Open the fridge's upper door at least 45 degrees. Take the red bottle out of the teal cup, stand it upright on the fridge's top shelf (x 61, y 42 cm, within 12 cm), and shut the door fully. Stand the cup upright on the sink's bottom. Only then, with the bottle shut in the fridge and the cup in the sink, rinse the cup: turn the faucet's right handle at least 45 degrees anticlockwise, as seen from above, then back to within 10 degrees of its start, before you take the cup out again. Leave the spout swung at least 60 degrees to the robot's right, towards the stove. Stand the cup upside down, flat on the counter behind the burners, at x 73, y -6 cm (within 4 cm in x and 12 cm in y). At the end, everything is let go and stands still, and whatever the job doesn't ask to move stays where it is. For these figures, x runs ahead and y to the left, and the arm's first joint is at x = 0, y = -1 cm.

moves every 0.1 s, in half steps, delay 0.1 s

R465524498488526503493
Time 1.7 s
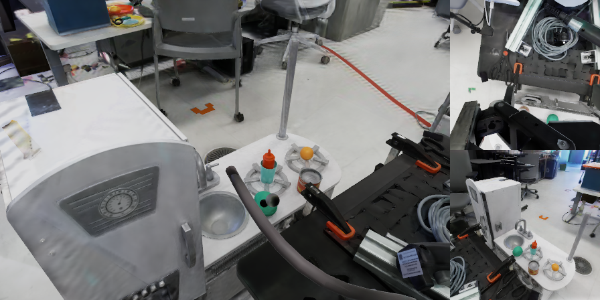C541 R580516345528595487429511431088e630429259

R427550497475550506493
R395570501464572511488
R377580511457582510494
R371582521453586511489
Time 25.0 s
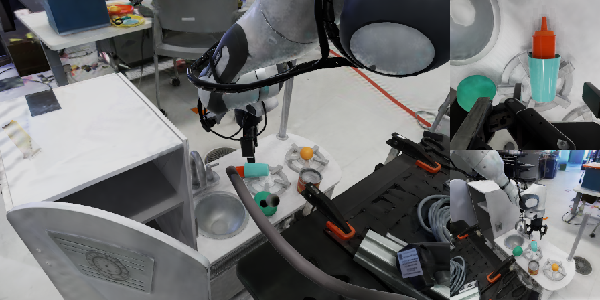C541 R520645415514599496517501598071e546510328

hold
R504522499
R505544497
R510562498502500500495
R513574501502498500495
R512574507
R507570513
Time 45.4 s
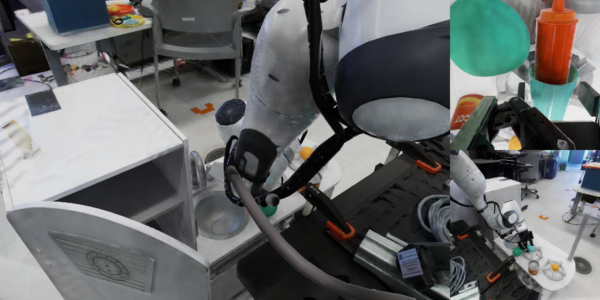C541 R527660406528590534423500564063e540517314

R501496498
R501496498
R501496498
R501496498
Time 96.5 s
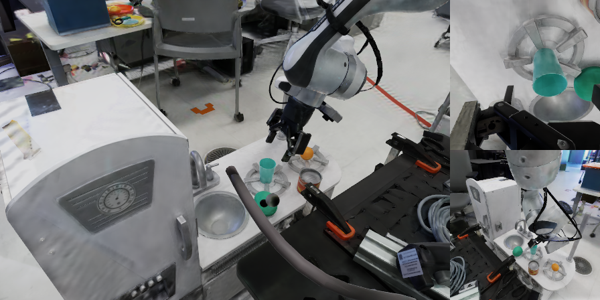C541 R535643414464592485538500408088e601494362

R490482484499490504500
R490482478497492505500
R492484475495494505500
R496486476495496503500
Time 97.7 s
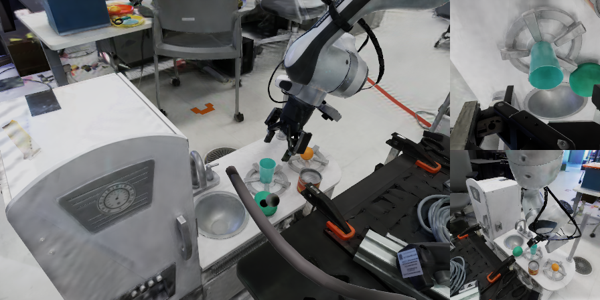C541 R534640412463591483543500410088e603494362

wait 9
R494522499500500500494
R487542497500500500494
R483556496500500500491
R480568501502500500495
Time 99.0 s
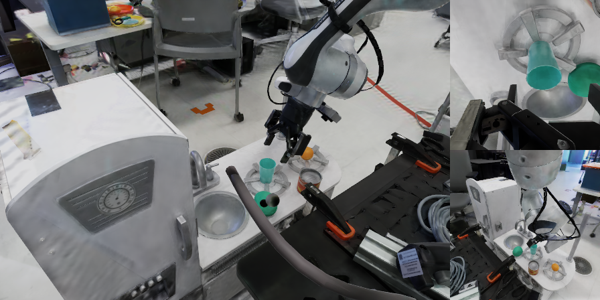C541 R534642410463591482543500410081e602495362

R479566507502502501495
R480560511
R481550515
R483544516
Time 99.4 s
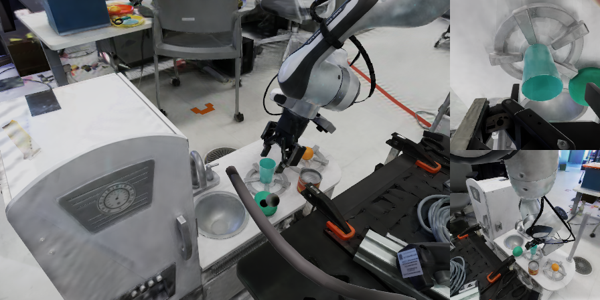C541 R532649408463591480544498410076e600500362

R488532517
R492524518
R494518518
R496514517
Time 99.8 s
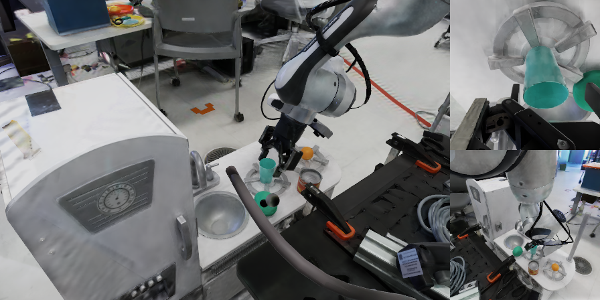C541 R530652408463591481543498410076e599504362

R496512517506502501460
R497512513504500499460
R498510507502500500460
R499506504502500500460
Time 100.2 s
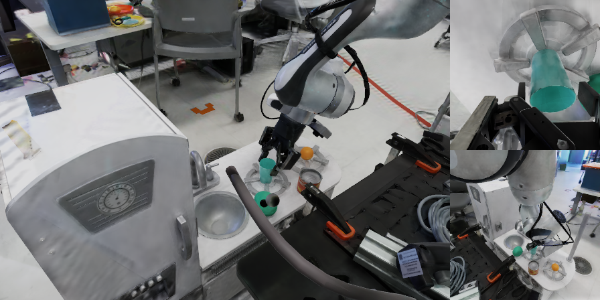C541 R530653410463591482542500409058e599505362

R500502502502500500460
R500500500500500500460
R502500500500500500460
R501500498500500500460
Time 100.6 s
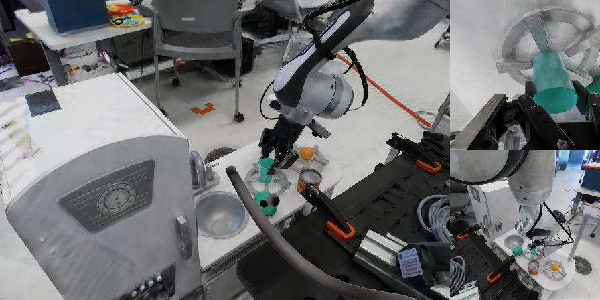C541 R530654410463591483542500409048e598506362

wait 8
R501486498
R501470498
R501438498
R501408498
R501412498
R503424495
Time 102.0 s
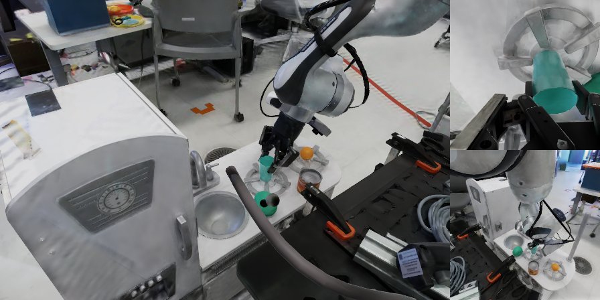C541 R530651411463592484543501410048e598503362

R502444491
R502464483
R502472481
R500474484
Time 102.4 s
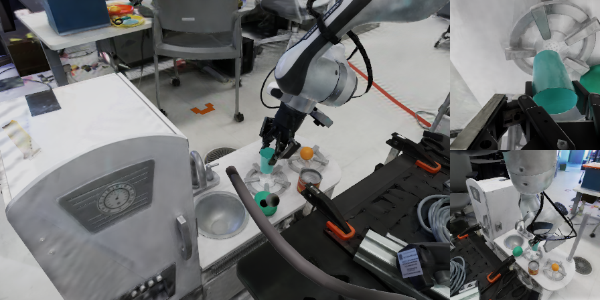C541 R530646412464592485543502410048e599498362

R500474490
R499478494
R499486496
R499494496
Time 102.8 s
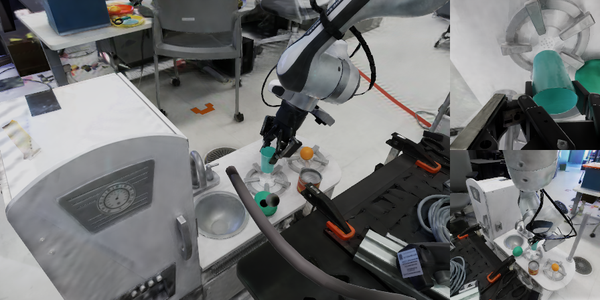C541 R530643410463592484542501409048e600496362

hold
R498504499
R498504500
R499504502
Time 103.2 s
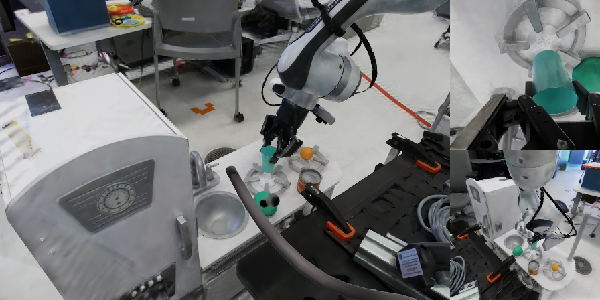C541 R530642410463591483543500410048e600495362

R499504502
R499504504
R499504504
R499504504
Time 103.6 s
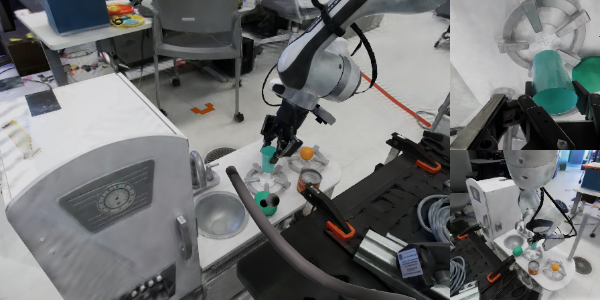C541 R530642410463591483542500409048e600495362

R499504504
R499504504
R499504504
R499504504
R499504504
R499504502
R499504502
R498504500
R498504500
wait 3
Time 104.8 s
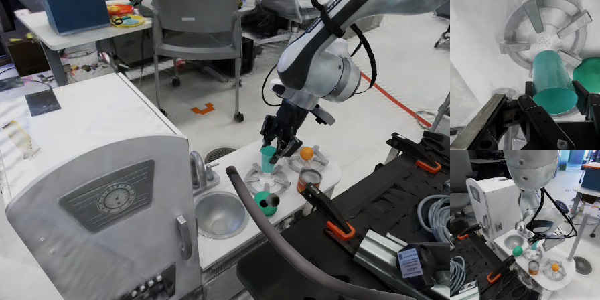C541 R530642410463591483542500409048e600495362

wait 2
R468496477
R437494453
R406494426499500502490
R389496406
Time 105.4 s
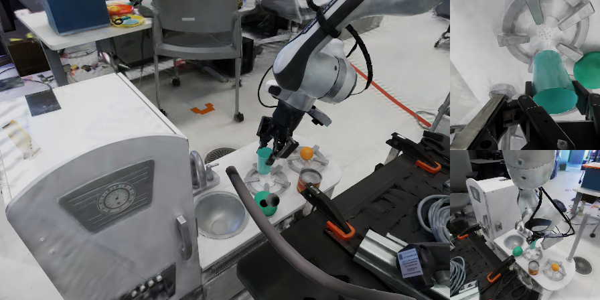C541 R525642407463591482544500410048e597495361

R386500394499504504490
R394504392499504504490
R411526404499506504490
R424546417499506504490
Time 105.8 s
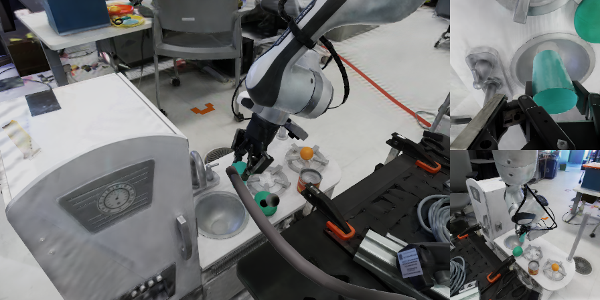C541 R507643392461590480545500411048e588497359

R445572441499508502490
R455592459500508502490
R468596485500508502490
R477596499502508501490
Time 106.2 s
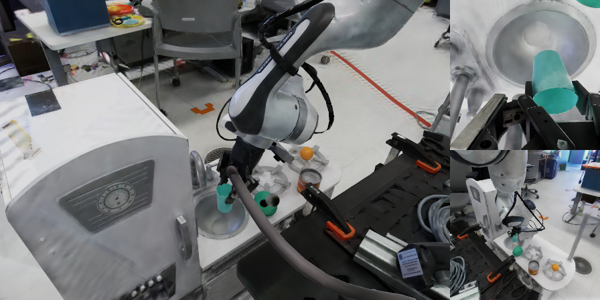C541 R498652380460589478546499411048e582504357

R484588510504508501490
R487582515504506501490
R490566517506504501490
R492554516506502501490
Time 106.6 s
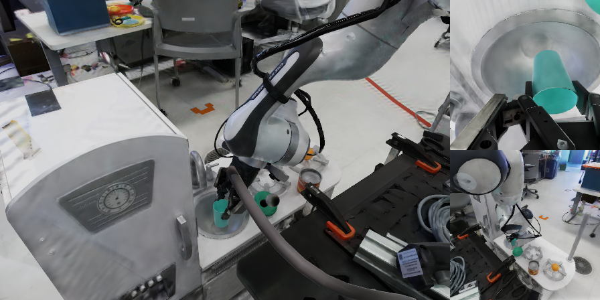C541 R496665379459589478543498410048e579516355

R493542514
R495534514
R497522511
R498514511
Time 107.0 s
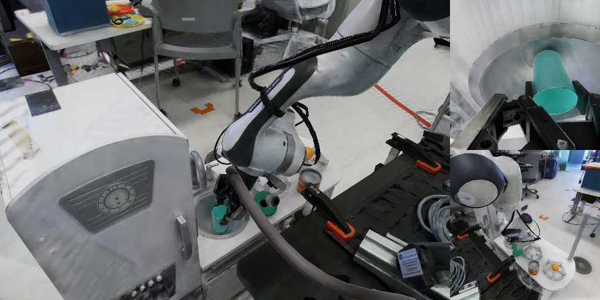C541 R496671379459589480542499409048e578523353

R500508508
R500504508
R501502506504498499522
R501502504502498500522
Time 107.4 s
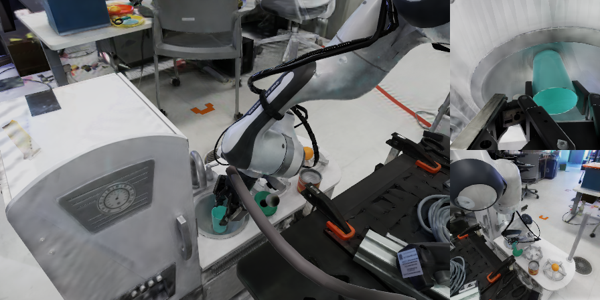C541 R495672380458589480542499409048e578524353

R503502503502498500522
R502502501501498498515
R502502501501498498506
hold
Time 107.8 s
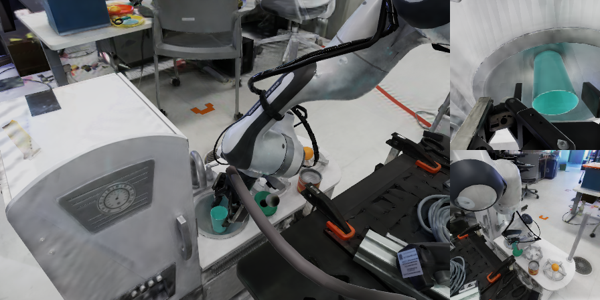C541 R495672381459589481543500410070e578525353

hold
hold
hold
hold
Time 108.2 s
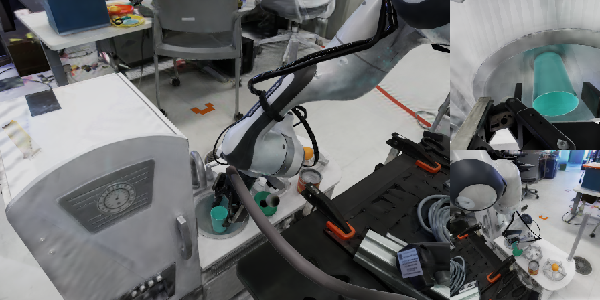C541 R495672381459589481543500410070e578525353

hold
hold
hold
hold
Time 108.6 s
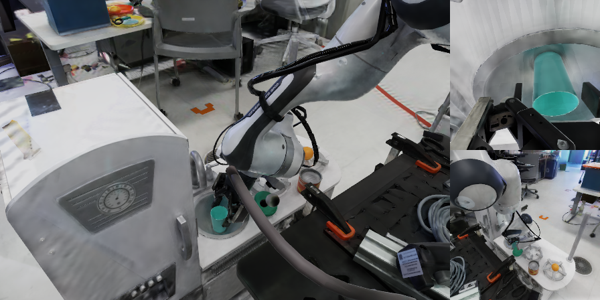C541 R495672381460589481543500410070e578524353

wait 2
R509478502
R518456506
R528430514
R537406518
R546386528498502499500
R549372533
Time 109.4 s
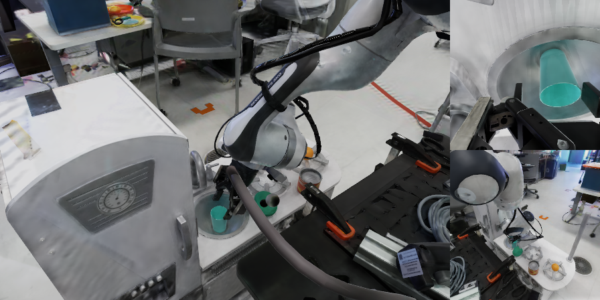C541 R497666385459590482543501410070e579519354

R532374546501510487494
R514382556503520477494
R487400567506528466489
R464414572510534458493
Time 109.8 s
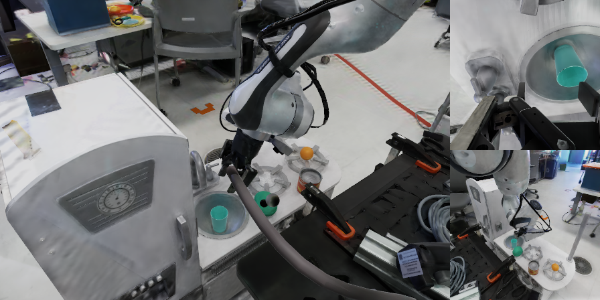C541 R500651396463592486536500407062e579506355

R448436574511534460490
R438458577512532464495
R448496566507522478500
R460532557504516491500
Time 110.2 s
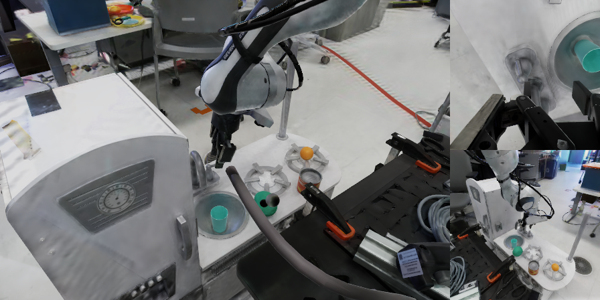C541 R493640406482598496522500403051e564500346

R481548542500510500500
R499550529499506502500
R505540519497504503500
R500522510497504505500
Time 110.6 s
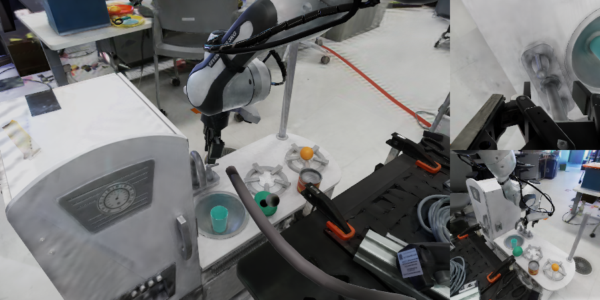C541 R489643411487599498519501402051e559507343

R496512507497504505500
R497506503497504505500
R498506500497504505500
R502506500
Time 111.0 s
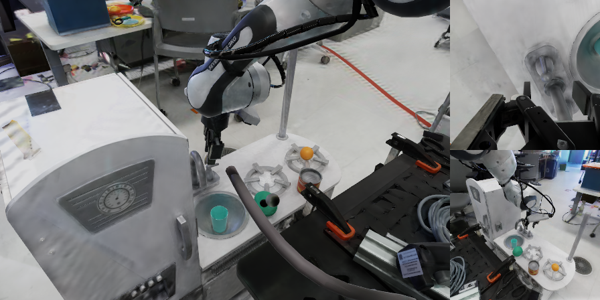C541 R489645413486599498517501402051e560510343

R501506498
R500504498
R497500497
R495498497
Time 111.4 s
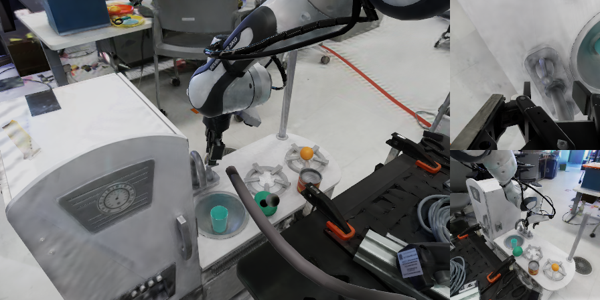C541 R490646413485599498516500401051e560510343

R495498497
hold
hold
hold
